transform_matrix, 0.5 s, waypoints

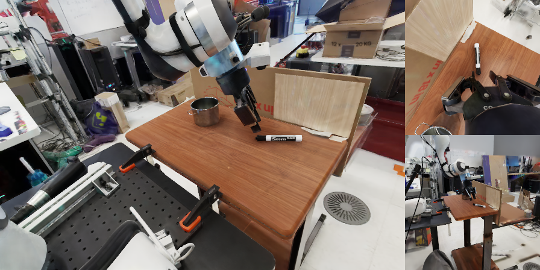R 579 -70 60, 22 -34 -91, -83 -56 1, 48. Camera 162 -357 361, 52 66 -54, 72 -68 -13
matrix: 0.515 -0.827 0.225 0.579 -0.754 -0.562 -0.340 -0.070 0.408 0.006 -0.913 0.060; gripper: 0.048

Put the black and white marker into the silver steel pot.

matrix: 0.534 -0.807 0.251 0.587 -0.734 -0.590 -0.336 -0.074 0.419 -0.005 -0.908 0.058
